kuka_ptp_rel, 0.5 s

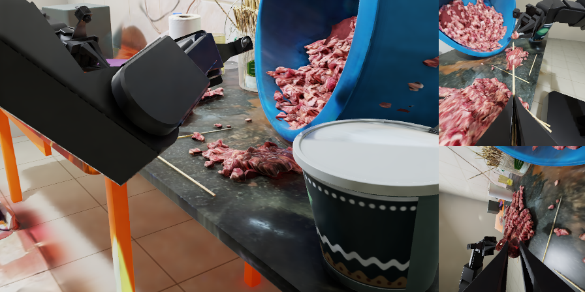R joints -46 14 53 -73 -108 -14 29, 559 59 169, 41 85 -33, 14 -41 -90, 18. L joints 27 -46 -22 65 37 -69 -6, 466 285 136, 39 -85 -35, -91 -42 0, 3. Camera 69 -748 389, 52 76 -38, 82 -57 0

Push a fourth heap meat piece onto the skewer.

R: PTP_REL {A1 2.59, A2 -3.97, A3 -3.43, A4 5.70, A5 -4.95, A6 8.87, A7 3.02}
R: GRIP(4.7)
L: GRIP(0.0)
